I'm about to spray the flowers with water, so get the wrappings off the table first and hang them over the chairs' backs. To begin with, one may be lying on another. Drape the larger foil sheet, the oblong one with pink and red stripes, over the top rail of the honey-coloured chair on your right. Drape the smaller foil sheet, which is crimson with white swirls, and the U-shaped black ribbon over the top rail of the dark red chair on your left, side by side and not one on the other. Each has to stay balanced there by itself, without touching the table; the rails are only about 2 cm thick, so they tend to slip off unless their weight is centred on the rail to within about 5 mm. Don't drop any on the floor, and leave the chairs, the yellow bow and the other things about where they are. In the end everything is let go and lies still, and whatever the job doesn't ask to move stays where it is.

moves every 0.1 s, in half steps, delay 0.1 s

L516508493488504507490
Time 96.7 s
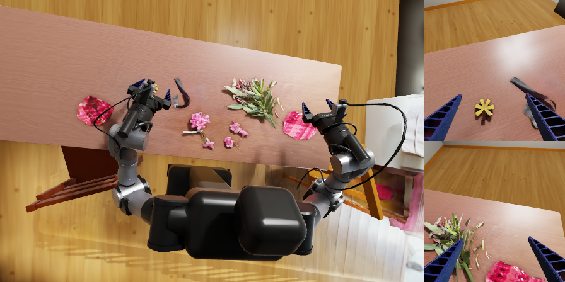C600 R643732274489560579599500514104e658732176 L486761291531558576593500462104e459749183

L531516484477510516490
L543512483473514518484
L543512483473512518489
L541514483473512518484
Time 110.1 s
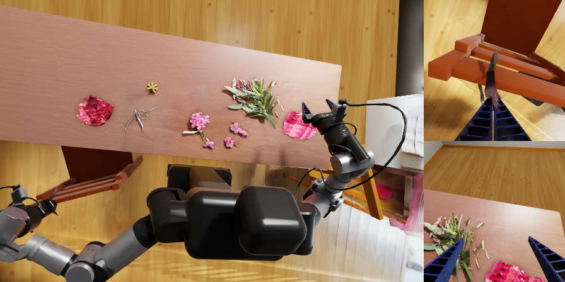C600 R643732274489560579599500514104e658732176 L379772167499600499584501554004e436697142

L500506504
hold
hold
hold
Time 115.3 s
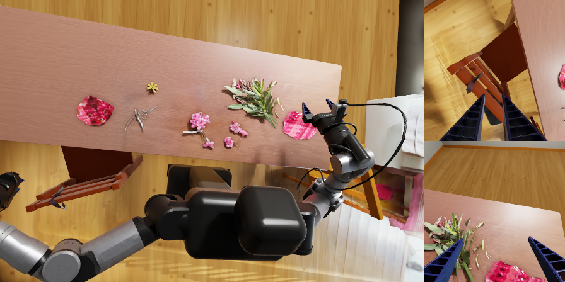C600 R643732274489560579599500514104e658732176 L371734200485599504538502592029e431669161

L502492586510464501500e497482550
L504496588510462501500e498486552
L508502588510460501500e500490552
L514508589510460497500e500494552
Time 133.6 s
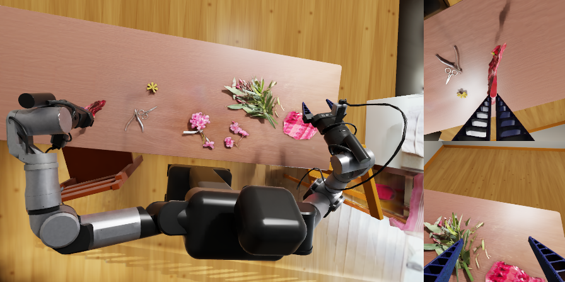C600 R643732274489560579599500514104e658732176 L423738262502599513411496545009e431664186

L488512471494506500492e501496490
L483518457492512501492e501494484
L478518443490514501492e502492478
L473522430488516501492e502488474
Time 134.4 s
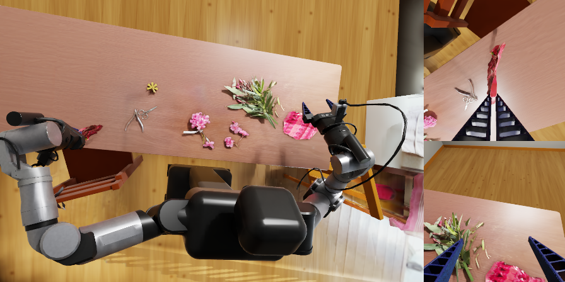C600 R643732274489560579599500514104e658732176 L415745237503600498424504565009e433659176

L476510389484522499492e518470465
L480504387484524497492e520468467
L484498387484524495492e524466470
L488492387485524493492e526464472
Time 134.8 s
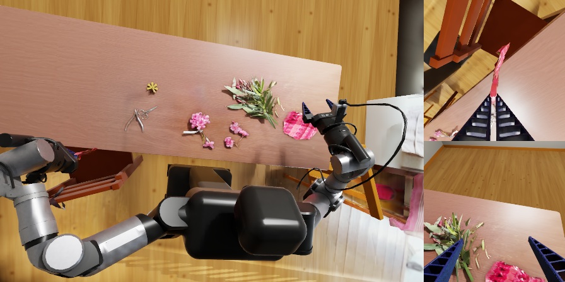C600 R643732274489560579599500514104e658732176 L411745217504599488436511576009e436654170

L492486388485524493492e530462474
L495480392486522495492e533462478
L501476398487522493492e535462484
L506474405489522493492e537462487
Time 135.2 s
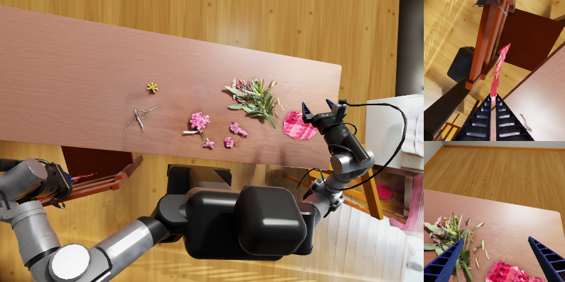C600 R643732274489560579599500514104e658732176 L410742196506597478452522585009e442647165

L506470413489520493492e538464491
L509468421491518493492e536466496
L509468427491516493492e536468498
L512470437492514495492e532472500
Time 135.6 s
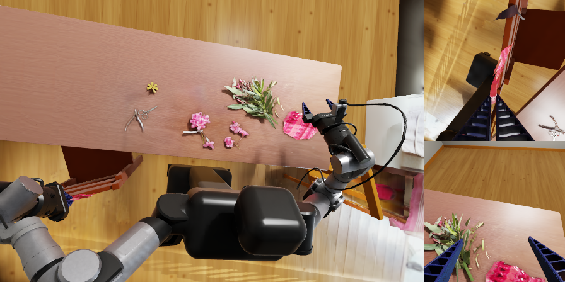C600 R643732274489560579599500514104e658732176 L411736179507596472467529590009e450639164

L512474447494514494492e530474502
L511476457496512494492e528478502
L508480465496508496492e522482502
L508486475498506498492e518486503
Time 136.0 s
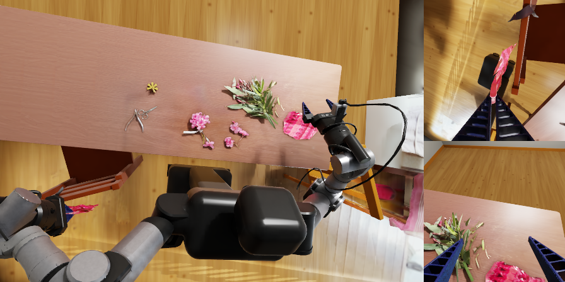C600 R643732274489560579599500514104e658732176 L413731169508594467477533591009e455635164

L507492485e512492501
L502496494e504496500
hold
hold
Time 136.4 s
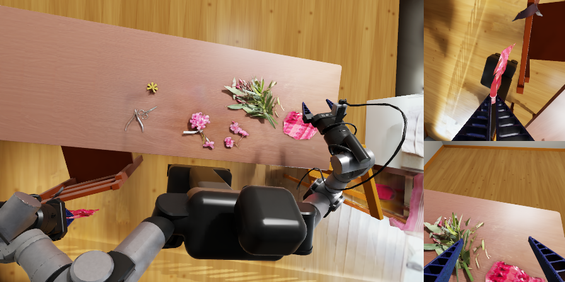C600 R643732274489560579599500514104e658732176 L414729167508594467479534592009e457633164

hold
hold
hold
hold
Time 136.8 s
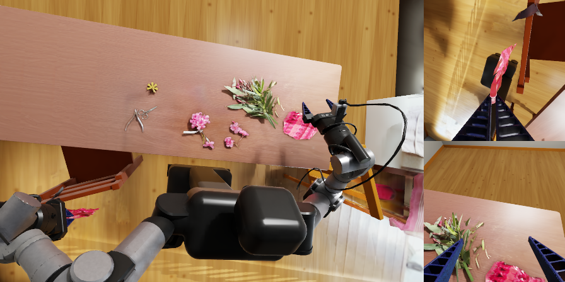C600 R643732274489560579599500514104e658732176 L414729167508594467479534592009e457633164

hold
hold
hold
hold
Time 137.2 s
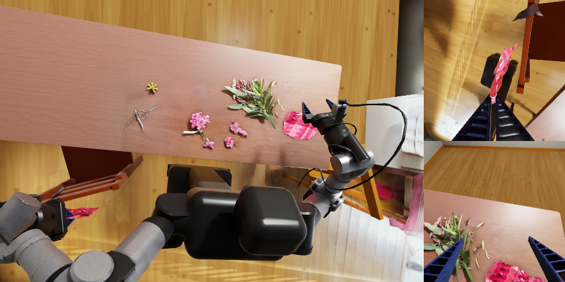C600 R643732274489560579599500514104e658732176 L414729167508594467479534592009e457633164

hold
hold
hold
hold
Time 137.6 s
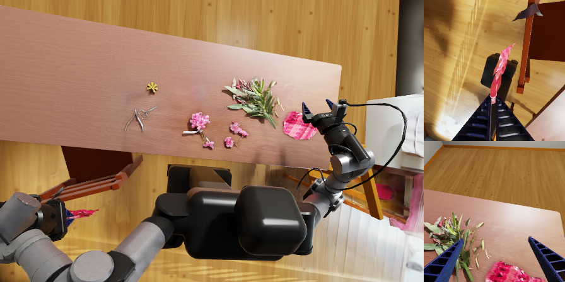C600 R643732274489560579599500514104e658732176 L414729167508594467479534592009e457633164

hold
hold
hold
hold
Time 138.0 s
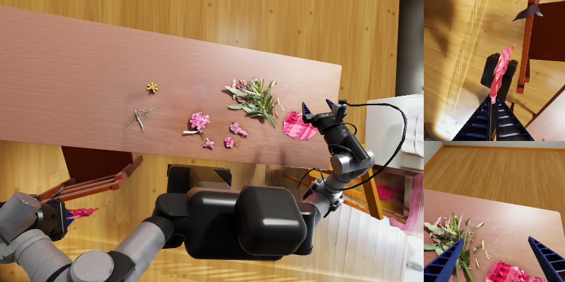C600 R643732274489560579599500514104e658732176 L414729167508594467479534592009e457633164

hold
hold
hold
hold
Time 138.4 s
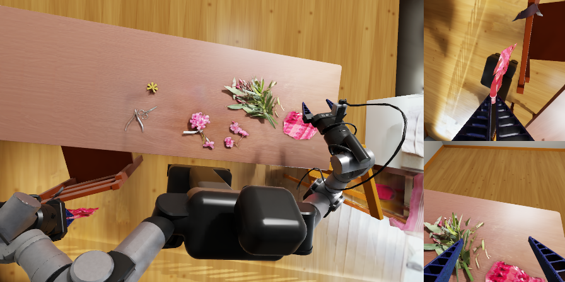C600 R643732274489560579599500514104e658732176 L414729167508594467479534592009e457633164

hold
hold
hold
hold
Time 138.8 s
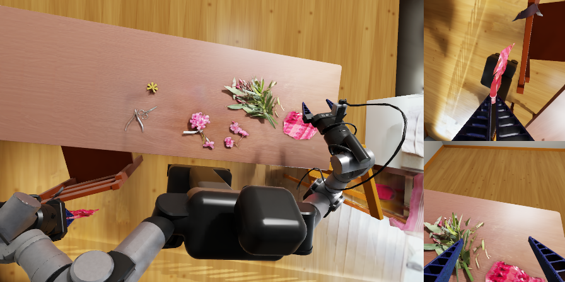C600 R643732274489560579599500514104e658732176 L414729167508594467479534592009e457633164

hold
hold
hold
hold
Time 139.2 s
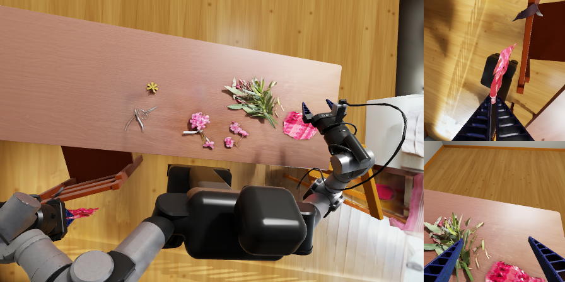C600 R643732274489560579599500514104e658732176 L414729167508594467479534592009e457633164

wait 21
L502530498
L502560498
L506560498
L504558502506500500493
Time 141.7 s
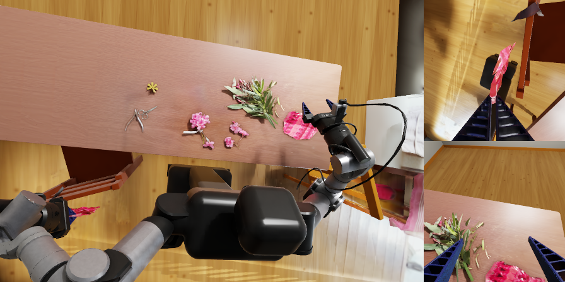C600 R643732274489560579599500514104e658732176 L414736167507594467479534592009e455635165

L501568508512500503493
L504556506510500501493
L499548522506500500493
L493552539
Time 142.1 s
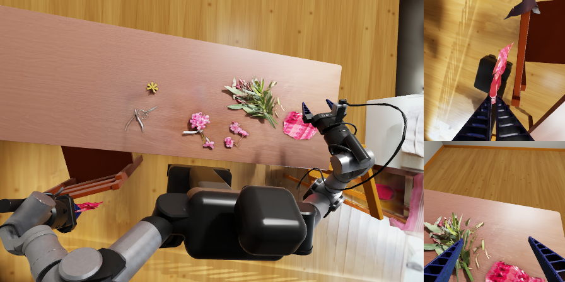C600 R643732274489560579599500514104e658732176 L414747168506596472478528593009e451638164

L494538532504502500493
L492528537500502500493
L487532547
L490538555484502495493
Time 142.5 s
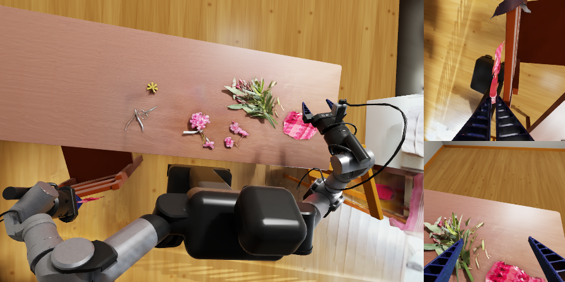C600 R643732274489560579599500514104e658732176 L412755175506596473478528594009e445643170

L487536549470500494493
L487540551469502492493
L487536545472502494493
L492522529484500497493
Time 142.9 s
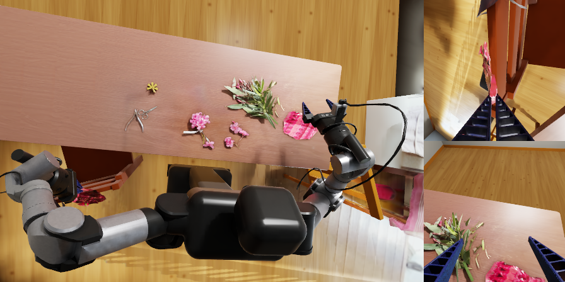C600 R643732274489560579599500514104e658732176 L410763184511588454481547586009e436655183

L494522524
L493524519
L497528520
L497520516
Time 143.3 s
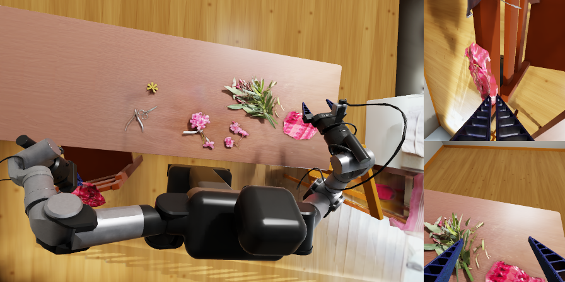C600 R643732274489560579599500514104e658732176 L409768189512586451481551584009e432663188

L499518510
L499516508
L498514506
L498514504
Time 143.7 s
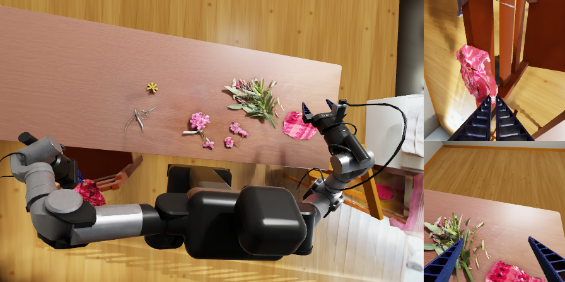C600 R643732274489560579599500514104e658732176 L409771191512586451481551584009e431667190

L500514502
L500514502
L498512502
L498508500
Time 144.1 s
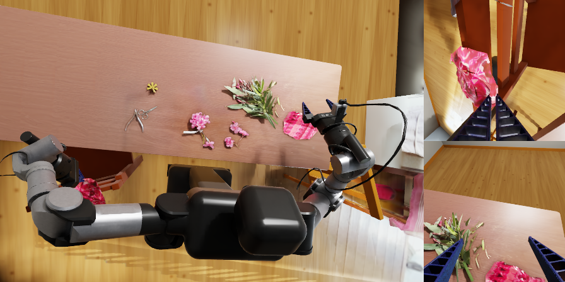C600 R643732274489560579599500514104e658732176 L409773191512586451481551584009e431668191

L500502500
hold
hold
hold
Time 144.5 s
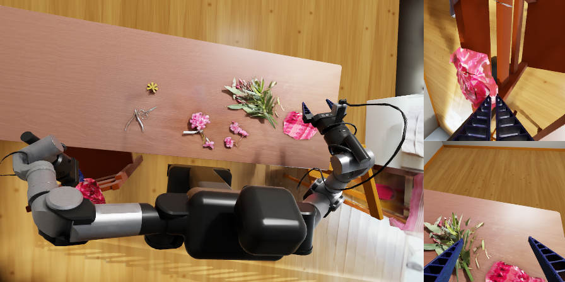C600 R643732274489560579599500514104e658732176 L408774191512586451481551584009e430669191

hold
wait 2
L500502502500500500519
L500500502500500500519
L500500500500500500514
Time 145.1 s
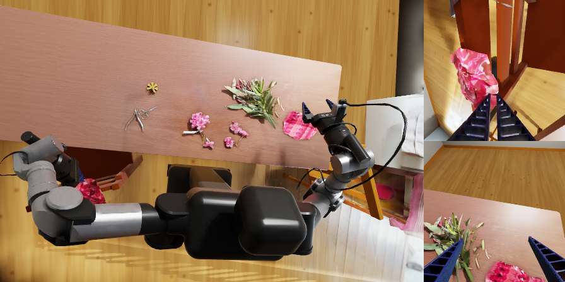C600 R643732274489560579599500514104e658732176 L408774191512586451481551584018e430669191

hold
hold
hold
hold
